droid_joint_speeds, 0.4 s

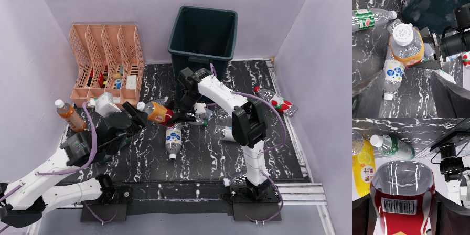R joints 35 120 106 -72 -37 110, 286 49 166, -29 52 -80, -94 -33 13, 57. L joints -57 49 63 -48 -42 -64, 204 151 306, 90 -15 -41, 13 -80 59, 61. Camera -179 4 954, 51 1 -86, 0 -100 -2

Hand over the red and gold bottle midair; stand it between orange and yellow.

[0.01, 0.06, 0.03, 0.00, -0.04, 0.00, 0.80, 0.00, 0.00, 0.00, 0.00, 0.00, 0.00, 0.30]
